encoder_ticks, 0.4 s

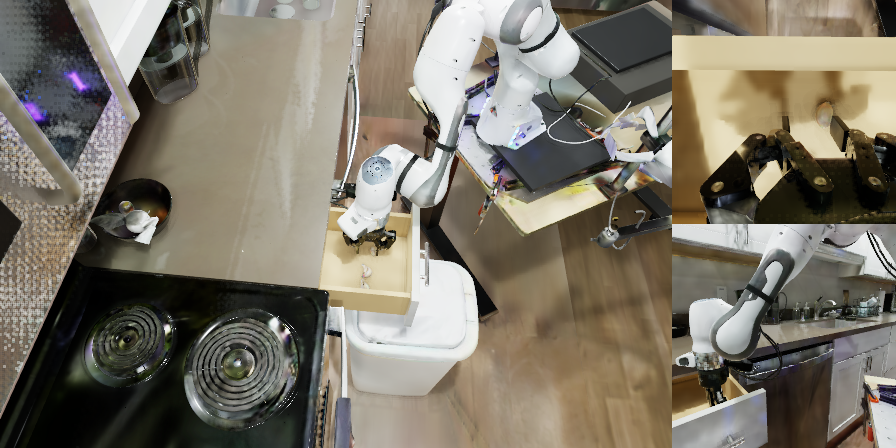R joints 11 37 9 -112 -10 148 -32, 582 208 -155, 1 0 -100, -86 52 -1, 48. Camera 946 778 1001, -23 -50 -84, -90 43 0
2171,2466,2148,779,1938,3737,1680,48

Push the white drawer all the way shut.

2166,2464,2155,778,1942,3729,1678,48
